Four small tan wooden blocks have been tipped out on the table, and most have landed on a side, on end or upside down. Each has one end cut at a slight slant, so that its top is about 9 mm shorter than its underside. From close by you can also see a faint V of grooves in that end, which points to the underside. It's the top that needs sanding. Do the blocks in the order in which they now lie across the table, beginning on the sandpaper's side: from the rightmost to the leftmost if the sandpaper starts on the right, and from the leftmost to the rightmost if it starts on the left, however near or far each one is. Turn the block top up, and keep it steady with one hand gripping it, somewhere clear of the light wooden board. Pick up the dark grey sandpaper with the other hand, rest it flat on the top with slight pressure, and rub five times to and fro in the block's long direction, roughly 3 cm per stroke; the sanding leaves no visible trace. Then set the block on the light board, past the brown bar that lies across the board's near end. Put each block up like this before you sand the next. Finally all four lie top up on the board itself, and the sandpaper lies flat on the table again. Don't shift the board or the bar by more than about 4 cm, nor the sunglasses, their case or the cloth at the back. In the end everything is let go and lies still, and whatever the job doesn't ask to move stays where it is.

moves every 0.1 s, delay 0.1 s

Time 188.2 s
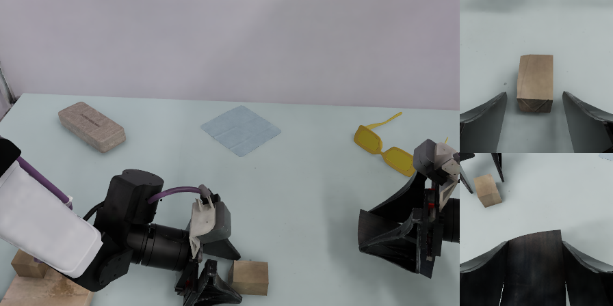C541 R551617344412527538540500592061 L507632335595531502502502400067

L498500495497503498500
L498500496497503498500
L497499496497503498500
L497499497497503498500
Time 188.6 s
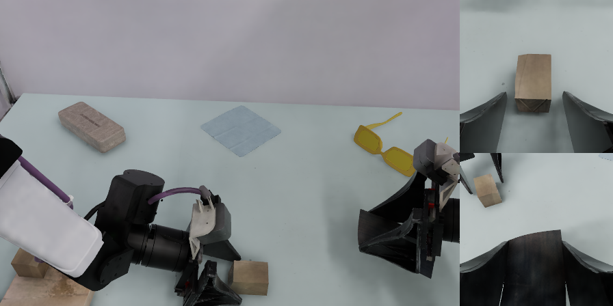C541 R551617344412527538540500592061 L507632334595530501501501400067

L498499498498502499500
hold
hold
hold
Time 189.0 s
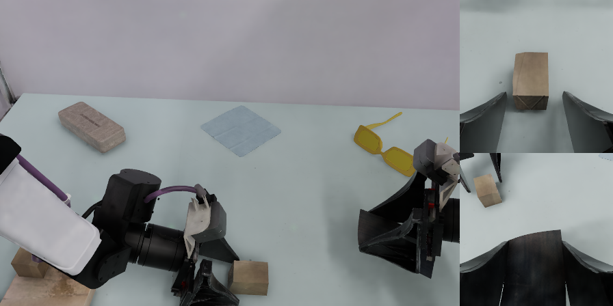C541 R551617344412527538540500592061 L507632333596529498499498400067

hold
hold
hold
R490496499499499500490 L500500503500501500500
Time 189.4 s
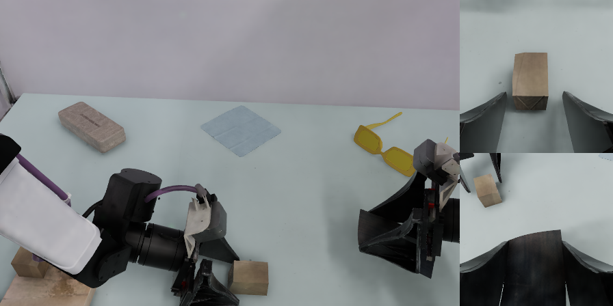C541 R551617344412527538540500592061 L507632333596529498498498400067

R480491497 L500500506500502500500
R468492492499495499490 L500500506
R458492488500491499490 L499501503
R458495486500490499490 L498502499
